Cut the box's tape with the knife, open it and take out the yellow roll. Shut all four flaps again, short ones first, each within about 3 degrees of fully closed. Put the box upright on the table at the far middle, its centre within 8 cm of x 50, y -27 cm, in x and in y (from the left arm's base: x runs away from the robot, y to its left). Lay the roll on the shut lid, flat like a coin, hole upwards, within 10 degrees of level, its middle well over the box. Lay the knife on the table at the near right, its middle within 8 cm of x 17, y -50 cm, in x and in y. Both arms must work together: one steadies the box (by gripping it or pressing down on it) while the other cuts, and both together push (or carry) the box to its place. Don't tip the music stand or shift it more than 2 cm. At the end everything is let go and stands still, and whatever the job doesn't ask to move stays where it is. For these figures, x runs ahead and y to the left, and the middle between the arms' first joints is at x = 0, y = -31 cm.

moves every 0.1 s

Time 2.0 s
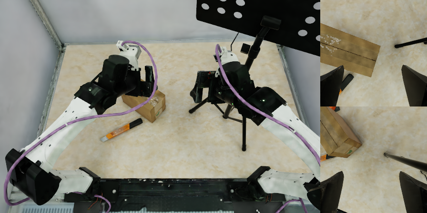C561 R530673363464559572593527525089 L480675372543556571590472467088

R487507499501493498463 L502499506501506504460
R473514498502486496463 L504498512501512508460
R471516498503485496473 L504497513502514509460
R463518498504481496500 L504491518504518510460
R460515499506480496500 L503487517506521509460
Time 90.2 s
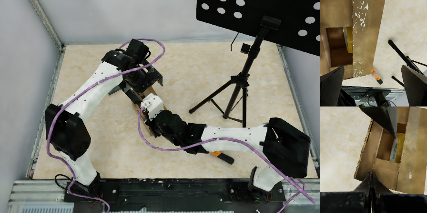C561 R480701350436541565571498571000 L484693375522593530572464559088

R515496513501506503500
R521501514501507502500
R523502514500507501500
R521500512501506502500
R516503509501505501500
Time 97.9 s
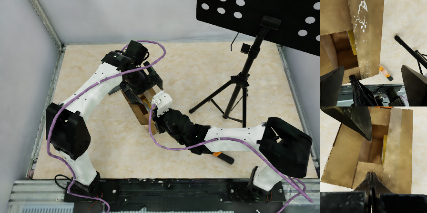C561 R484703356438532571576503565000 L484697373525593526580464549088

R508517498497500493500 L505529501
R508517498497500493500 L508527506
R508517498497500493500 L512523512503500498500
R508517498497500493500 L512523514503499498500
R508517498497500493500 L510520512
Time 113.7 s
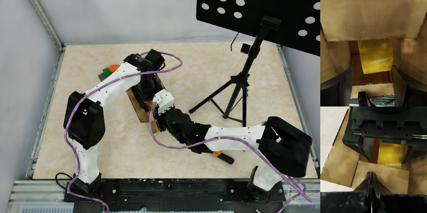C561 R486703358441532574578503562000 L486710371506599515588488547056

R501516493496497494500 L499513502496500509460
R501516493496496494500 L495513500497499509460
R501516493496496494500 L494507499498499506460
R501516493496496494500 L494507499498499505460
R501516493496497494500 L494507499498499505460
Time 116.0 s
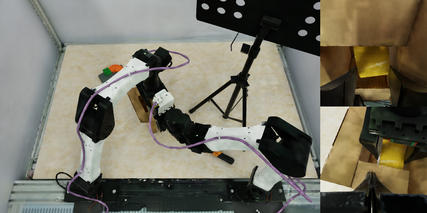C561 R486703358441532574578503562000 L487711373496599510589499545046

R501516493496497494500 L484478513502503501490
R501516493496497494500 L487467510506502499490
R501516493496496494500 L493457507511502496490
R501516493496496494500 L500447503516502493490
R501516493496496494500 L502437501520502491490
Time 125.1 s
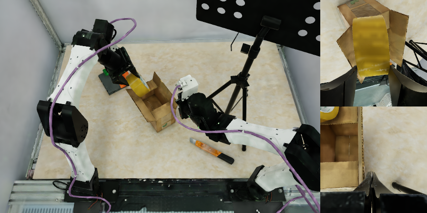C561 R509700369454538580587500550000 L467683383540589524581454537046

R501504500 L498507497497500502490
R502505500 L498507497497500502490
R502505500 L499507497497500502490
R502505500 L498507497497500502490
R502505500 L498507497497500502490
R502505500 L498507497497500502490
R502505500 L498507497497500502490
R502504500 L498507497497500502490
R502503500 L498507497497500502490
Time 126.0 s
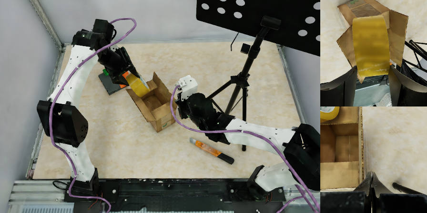C561 R509700370454538580587500550000 L467683383540589524581454537046

R502502499 L498507497497500502490
R502502499 L498508497497500502490
R501502499 L498507497497500502490
R501502499 L498508497497500502490
R501502499 L498507497497500502490
R501502499 L498507497497500502490
R501502499 L498507497497500502490
R501502499 L498507497497500502490
R500502499 L498507497497500502490
L498507497497500502490
L498510497497500502490
L498512497497500502490
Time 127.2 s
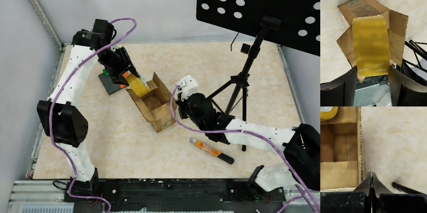C561 R509700370455539580587499550000 L467683383540589524581454537046

R496497502500498500500 L498512497497500502490
R491492504500495500500 L498512498497500502490
R486489503500493500500 L498512498496500502490
R481485502500491501500 L498512498496500502490
R480486500501490501500 L499512498496500502490
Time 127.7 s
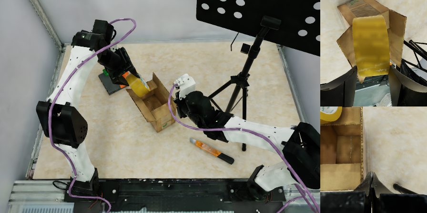C561 R507699370452540578585499552000 L467683383540588525581453537046

R481490497501490501500 L498512498496500502490
R482493495501490501500 L498512498496500502490
R485494496501492501500 L498512498496500502490
R485493496501494501500 L499512498496500502490
R485494496501495501500 L499512498496500502490
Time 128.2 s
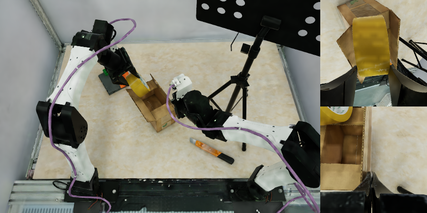C561 R504699369448541575582499557000 L467683383540588525580453537046

R483494495501495502500 L498512498496500502490
R484495495501495502500 L499512498496500502490
R486494497501496502500 L499512498496500502490
R488493498501496503500 L499512498496500502490
R489492500501497503500 L498512498496500502490
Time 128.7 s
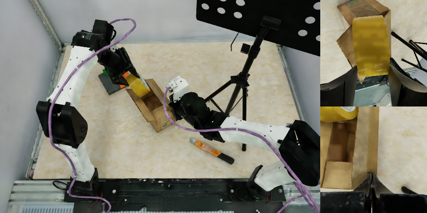C561 R502700367447541574581498559000 L467683383540588525580453537046

R490491500501497503500 L498512498496500502490
R490491500501497503500 L499512498496500502490
R490491500501497503500 L499512498496500502490
R492492501501498503500 L499512498496500503490
R495494501 L499512498496500503490
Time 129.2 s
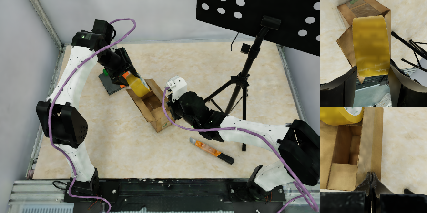C561 R500699367445541573580499560000 L467683383540588525580453537046

R498496501 L499512498497500503490
R499497501 L498512498497500502490
R499497501 L498512498496500503490
R500498501 L499512498496500503490
R500498501 L499512498496500503490
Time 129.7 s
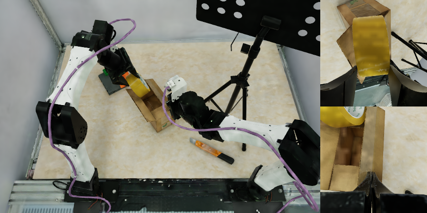C561 R499698367444540573579500561000 L467683383540588525580453536046

L499512498496500503490
L499512499496500503490
L498512499496500503490
L499504498496500503490
L499497498496500503490
L499489495499496504490
L500482491502491505490
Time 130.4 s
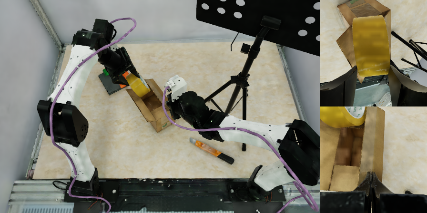C561 R499698367444539573579500561000 L467683383539589524581454537046

R497503499 L500475488505487506490
R493507497500499500500 L500468485507484507490
R492512496 L510466492507486506490
R493517497 L520465501508488505490
R496522497 L528471510506492502490
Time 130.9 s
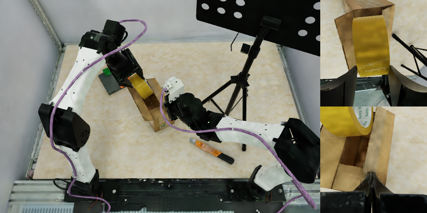C561 R496699366442537573578500562000 L473680380529591528581461544046

R499527496 L534478517504494500490
R503525496 L526494517499495498490
R506522496498501497500 L517504513496495498490
R507518496498502497500 L506504507497496498490
R508516496498502497500 L502502504499497497490
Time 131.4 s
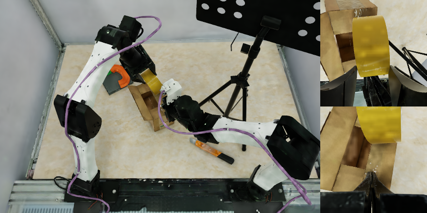C561 R494701367442536573578500562000 L483682385530592526580462545046

R508516496498501497500 L502507504499497497490
R508517496498501497500 L502513504499497497490
R507505496498501497500 L502512503499497498490
R506492497498501497500 L503512504
R497483490498501496500 L503512505
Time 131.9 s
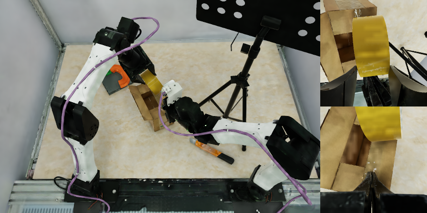C561 R495702366442537573578500562000 L482682385532591527579459545046

R488474483498501496500 L503512505498498500490
R479466478499501497500 L503512504498498500490
R473466477503502495500 L502512504498498500490
R472471479506505492500 L502512504498498500490
R472479479508507488500 L502512504497498500490
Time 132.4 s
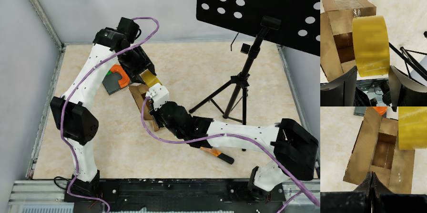C561 R483692356443537573577494563000 L482682385532591528579458545046

R471493480509508483500 L502512504497498500490
R475500483510509481500 L502511504497498500490
R480500487511509482500 L502512504497498500490
R489504494511508484500 L502512504497498501490
R496507500510507486500 L502511504497498501490
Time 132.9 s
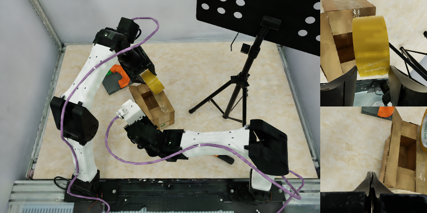C561 R470695347453538579577475558000 L482682385532590528579458545046

R500508503508506489500 L502512504497498501490
R500503505506504492500 L502511504497498501490
R500498505505503496500 L502511504497497501490
R500495505504502498500 L502511504497497501490
R500495506503501500500 L502512504497498501490
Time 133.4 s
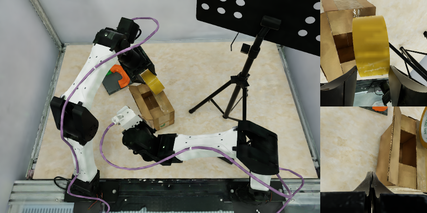C561 R471700347459538583577467554000 L482682385532590528579458545046

R501499505 L501511504497498501490
R502503505 L501511504497498501490
R504507505502501498500 L502511504497498501490
R506510506502501497500 L502512504497498501490
R506508506501501496500 L502511504497498501490
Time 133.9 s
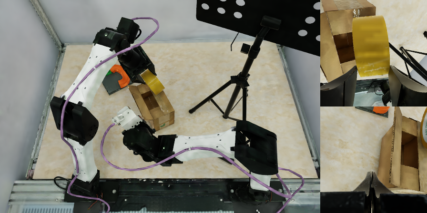C561 R470701347458536583578468554000 L482682385532590528579458545046

R505505505501501496500 L502511504497497501490
R504501505501501497500 L502511504497497501490
R504501505501501497500 L502512504497498501490
R505501506501501497500 L501511504497498501490
R505501505501501497500 L501512504497498501490
R504501504 L502511504497498501490
R503501503 L502511504497498501490
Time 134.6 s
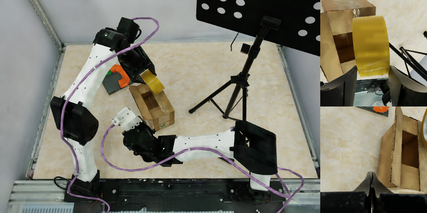C561 R470702347458537583577466554000 L483682385533590528579458545046

R503501503 L502511504497498501490
R503501503 L502511504497498501490
R502500502 L502511504497498501490
L502512504497498501490
L501511504497497501490
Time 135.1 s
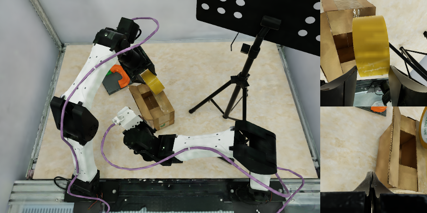C561 R471702348459537583577465553000 L483682385533590528579458545046

L501511504497498501490
L501512504497498501490
R502500509500506500500 L501511504497498501490
R503500518500513501500 L502511504497498501490
R506495520498512505500 L501511504497498501490
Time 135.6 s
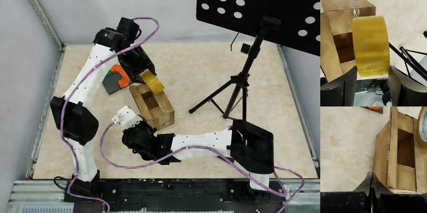C561 R472703351464538585579463549000 L483682385533590528579458545046

R509488517496509509500 L501511504497498501490
R513483512494505515500 L501511504497498501490
R514478508492503520500 L501511504497498501490
R516477507490502525500 L501512504497497501490
R517479507489503528500 L500512503497497502490
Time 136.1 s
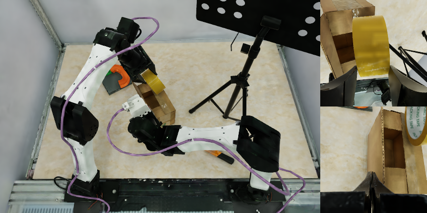C561 R478701357467539586586476544000 L483682385534590528578457545046

R515484507490502525500 L499512503497498502490
R513488506492501522500 L498512502497498502490
R510492505495499517500 L498512502497498503490
R511495505497499513500 L496513501497498504490
R509499505498498510500 L495506498496498504490
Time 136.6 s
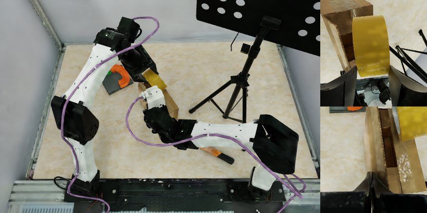C561 R485700360464540584590493542000 L485682386536589528577455545046

R509503504499498507500 L493499495497498505490
R507505504499498506500 L492489495498498504490
R506506503500498506500 L491481494500498503490
R505508502500499505500 L487481491505499496490
R504512501500499504500 L484482487511501490490
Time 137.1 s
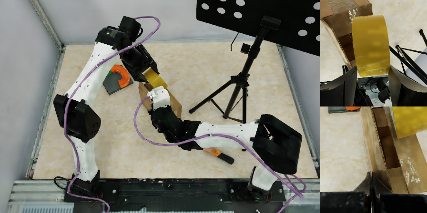C561 R487703362461538584590498543000 L485683386537589527576454546046

R504512500 L481484483515502483490
R505512499 L483483484518503480490
R505512499 L485484488519504478490
R505512499497499498500 L488485491520505477490
R506512499497499498500 L489488492519506476490
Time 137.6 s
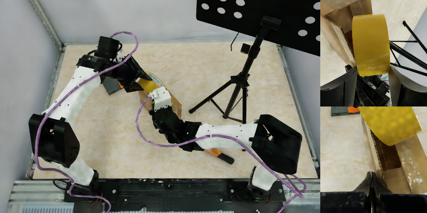C561 R487703362460537584590500543000 L479685380558572538562430537046

R506511499498500498500 L489490492519506475490
R506510500 L489492492519506475490
R505506501 L489493492519506476490
R504502503 L490495493519506476490
R503500503 L491497494518506476490
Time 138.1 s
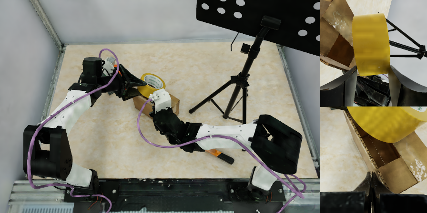C561 R488706361459539582589500545000 L476687377580541545536409520046

R504500503 L492501494516506478490
R503500503 L492506494513504481490
R503500503 L493508496508503487490
R503500503 L494511496505502489490
R502500502 L494515497501501491490
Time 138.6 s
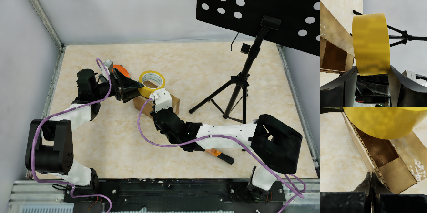C561 R488706361459539583590500545000 L475687376589513544514401500046

L493518496500501492490
L494518497498500495490
L494520497497500495490
L494524497496500495490
L494526497496500494490
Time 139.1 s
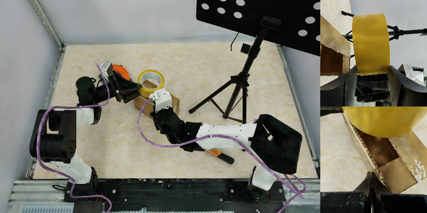C561 R488706361459539583590500544000 L475686376591499542503400491046

L494526497494499497490
L494526497491499499490
L494525498488499501490
L495526498487500502490
L496526499486500503490
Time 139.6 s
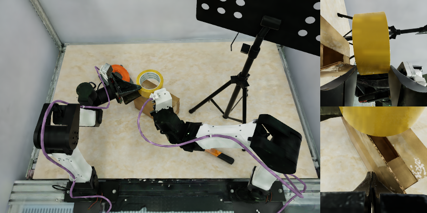C561 R489706362461539584591499542000 L474690375590496543499400493046

L496521498490500503490
R496498497 L496507499497501502490
R489496492499494502500 L497489502505500501490
R487496491499493503500 L498483504508500500490
R488496492499493503500 L500482504508500500490
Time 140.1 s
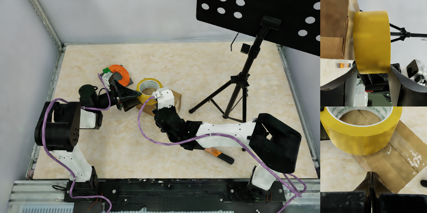C561 R492707364466539585592497538000 L473698374590504543502400506045

R489496492499494503500 L500482504507500499490
R490495493499495503500 L500482504507500499490
R492495495500496502500 L500486504506500499490
R495495497500498502500 L500492502503499499490
R498494500 L500496501
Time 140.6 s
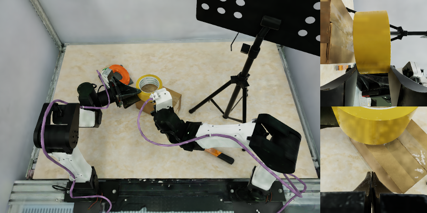C561 R489708362461540583590498543000 L473694375591501542501400499045

R499494501 L500498500
R500494501
R500494501
R500495501
R500497501
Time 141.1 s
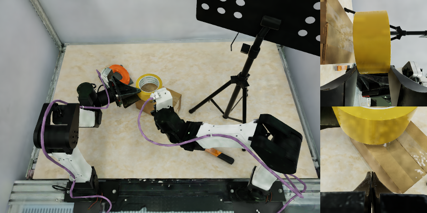C561 R489707362461540583590499543000 L473693375591500542501400499045

L500502500
L500502500
L500502500
L500502500
L500502500
R504486499 L500502500
R509473498 L500502499
R518472508 L500502499
R522475519 L500502499
R519489520 L500502499
